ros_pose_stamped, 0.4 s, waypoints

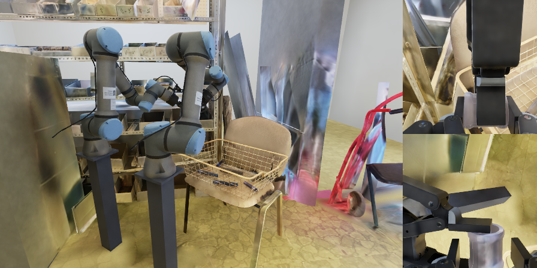R 492 -90 376, -54 50 -68, 49 -46 -74, 50. L 488 -83 376, 60 -56 -57, -68 -73 0, 39. Camera -669 -865 647, 82 49 -29, 52 -86 0
right_pose: {position: {x: 0.4918, y: -0.0897, z: 0.3764}, orientation: {x: -0.840, y: -0.363, z: 0.161, w: 0.369}}
right_gripper: {position: 0.0495}
left_pose: {position: {x: 0.4876, y: -0.0828, z: 0.3760}, orientation: {x: 0.825, y: -0.325, z: 0.429, w: 0.172}}
left_gripper: {position: 0.0387}

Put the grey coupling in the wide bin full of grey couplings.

right_pose: {position: {x: 0.5257, y: -0.1524, z: 0.3977}, orientation: {x: -0.841, y: -0.405, z: 0.130, w: 0.336}}
right_gripper: {position: 0.0548}
left_pose: {position: {x: 0.4846, y: -0.0752, z: 0.3810}, orientation: {x: 0.830, y: -0.319, z: 0.425, w: 0.169}}
left_gripper: {position: 0.0000}
